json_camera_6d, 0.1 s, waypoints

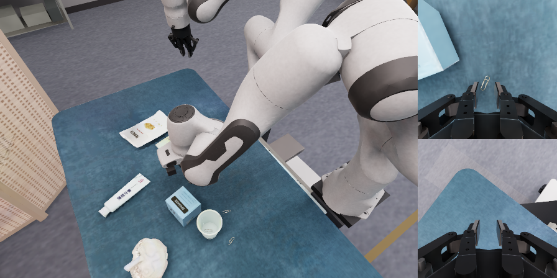R -98 -379 1032, 9 43 90, 93 29 -23, 26. L -67 135 854, 1 61 79, -40 -72 56, 24. Camera 795, 0 -61 -79
{"right": {"position": [-0.098, -0.379, 1.032], "rotation": [0.362, -0.854, 0.372, 0.928, 0.292, -0.233], "gripper": 0.026}, "left": {"position": [-0.067, 0.135, 0.854], "rotation": [-0.916, 0.320, -0.241, -0.400, -0.723, 0.563], "gripper": 0.024}}

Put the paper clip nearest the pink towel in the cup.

{"right": {"position": [-0.098, -0.379, 1.032], "rotation": [0.375, -0.849, 0.373, 0.923, 0.303, -0.237], "gripper": 0.026}, "left": {"position": [-0.068, 0.138, 0.857], "rotation": [-0.919, 0.315, -0.237, -0.394, -0.727, 0.562], "gripper": 0.024}}
